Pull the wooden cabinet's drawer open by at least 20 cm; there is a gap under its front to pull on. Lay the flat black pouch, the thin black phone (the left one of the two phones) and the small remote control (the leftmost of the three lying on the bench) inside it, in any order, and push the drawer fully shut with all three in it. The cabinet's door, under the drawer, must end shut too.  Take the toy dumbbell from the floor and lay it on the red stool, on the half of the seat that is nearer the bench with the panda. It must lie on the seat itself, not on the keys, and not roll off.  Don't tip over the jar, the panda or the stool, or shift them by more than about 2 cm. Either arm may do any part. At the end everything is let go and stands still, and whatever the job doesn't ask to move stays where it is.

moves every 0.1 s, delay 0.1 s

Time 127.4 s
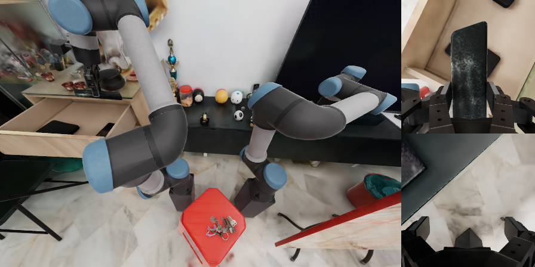C547 R670634403502600502570500429085 L387574372477596484458505591039

L471506444498479505490
L482503463499487503490
L490502479499492502490
L495500489500496501490
L497500495
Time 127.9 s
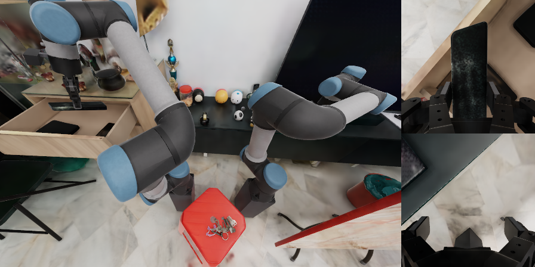C547 R670634403502600502570500429085 L379576357476594477440504580039

L498500497
hold
hold
hold
hold
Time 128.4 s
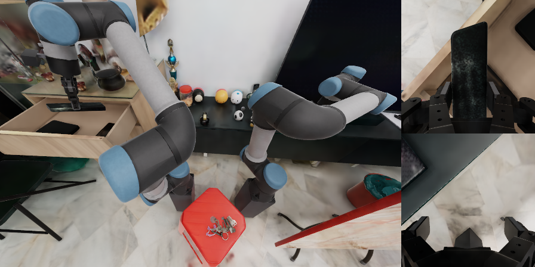C547 R670634403502600502570500429085 L378576356476594477439504579039

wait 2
L497506505501497500490
L486522516505490498490
L470546530511479495490
L451574542517467492490
L435599547522456490490
L445584538518463491490
L440594533519460490490
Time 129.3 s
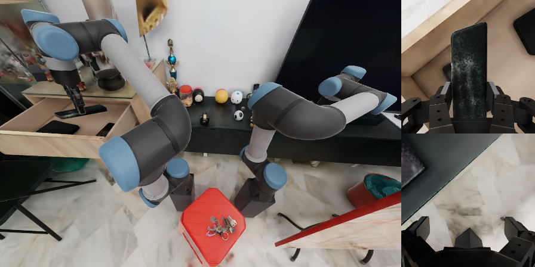C547 R670634403502600502570500429085 L368591365486598485422499563039

L440597525519460490490
L442596518519460490490
L452582512516467491490
L467558506511476494490
L480536503507486496490
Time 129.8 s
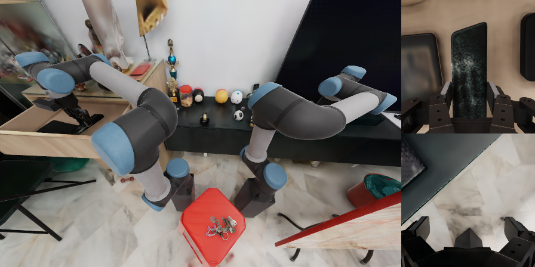C547 R670634403502600502570500429085 L351617372498600501404498527039

L490520502503492497490
L495510501502496498490
L498506501
L499504501
L499503501
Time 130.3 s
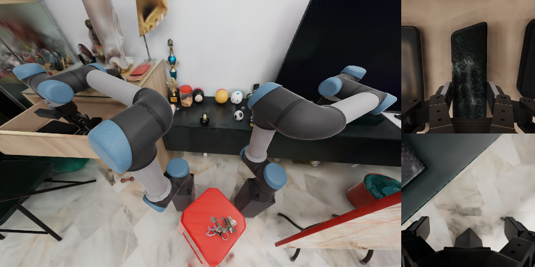C547 R670634403502600502570500429085 L348624372501600505402500518039

hold
hold
hold
hold
hold
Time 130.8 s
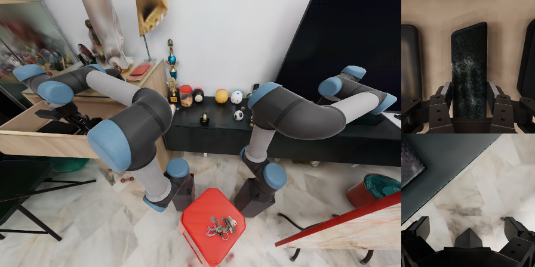C547 R670634403502600502570500429085 L347625373501600505402500517039

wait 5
L501503500
L501507500
L501508500
L500508500
L500507500
L500506500
L500505500
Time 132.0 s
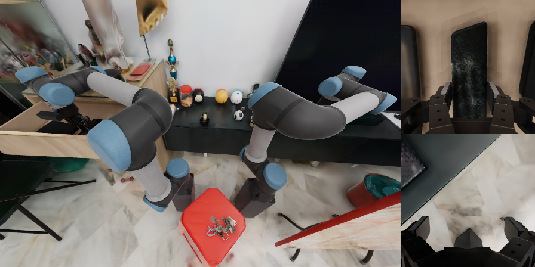C547 R670634403502600502570500429085 L347627373501600505402500517039

L500504500
L500503500500500500517
L501503500500500500517
L501503500499500500517
L501503500499500500517
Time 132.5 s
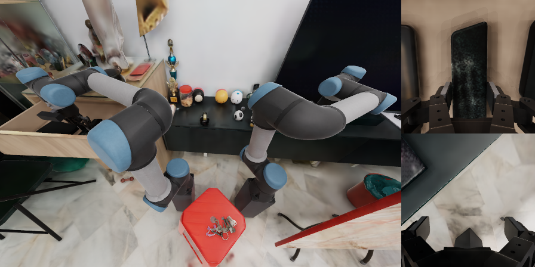C547 R670634403502600502570500429085 L347627373501600506402500517039

L501503500499500500516
L501502500
hold
hold
hold
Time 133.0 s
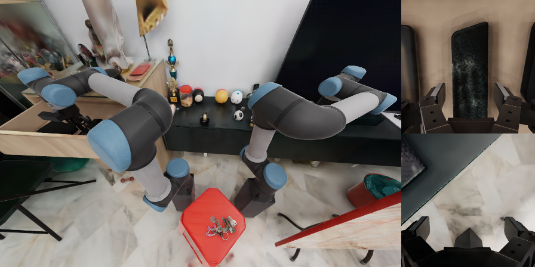C547 R670634403502600502570500429085 L347628373501600505402500518056

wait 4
L499493500
L499487500
L500482500
L500478500
L500481500
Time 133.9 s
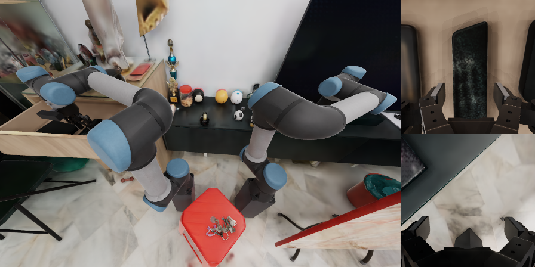C547 R670634403502600502570500429085 L347626373501600505402500517056

L500482500500500500482
L500484500500500500482
L500485500500500500464
L500485500500500500464
L500485500500500499460
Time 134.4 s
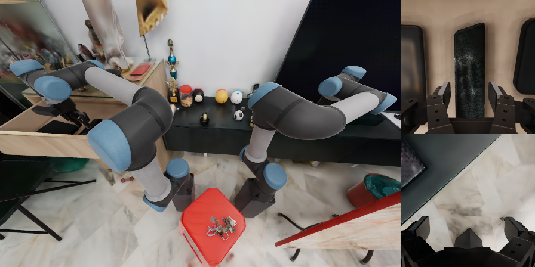C547 R670634403502600502570500429085 L347620373501600505402500517041

L500484500500500499464
L500488500500500499475
L500492500500500499482
L499496500500500500492
hold
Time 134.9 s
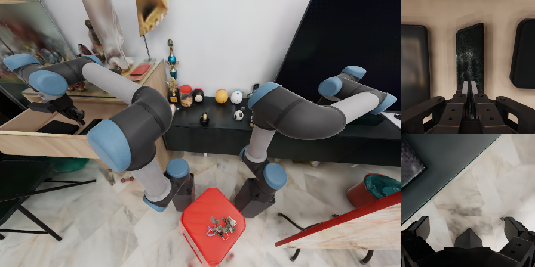C547 R670634403502600502570500429085 L348616373501600505402500517002

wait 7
L500499497502501499498
L497493491507502499498
L493484482514503499498
L488472472523505501498
L483457460532507505498
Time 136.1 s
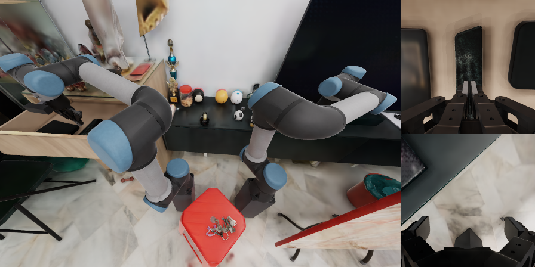C547 R670634403502600502570500429085 L346614370502599512402500519002

L479441448538510511498
L477425437542511519498
L478410427543512528498
L482400420541512535498
L488419436530508530498
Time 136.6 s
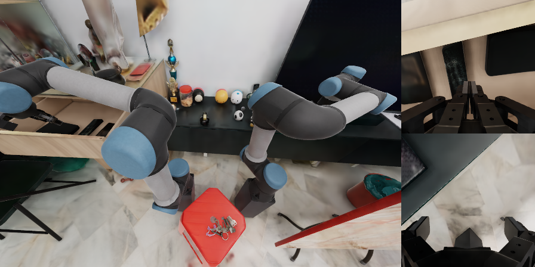C547 R670634403502600502570500429085 L340595353492586551406476525002

L494419435526507532498
L499422438521505533498
L503427442518504532498
L505439452514503527498
L505457467509502519498
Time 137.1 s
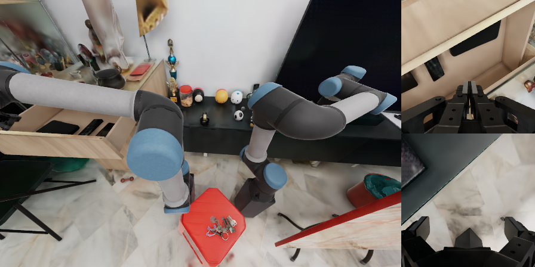C547 R670634403502600502570500429085 L338573334471564571421442520002

L504472481505501512498
L503484490502501507498
L503490496501501504498
L502493499
L502495500
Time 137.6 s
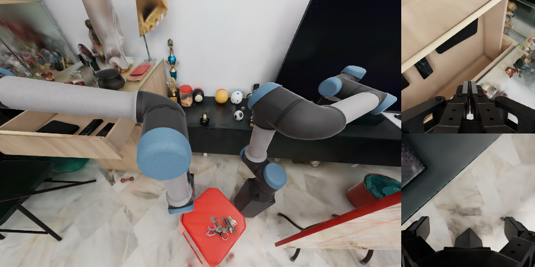C547 R670634403502600502570500429085 L338566329466558574427434518002

L502496501
L502498501
hold
hold
hold
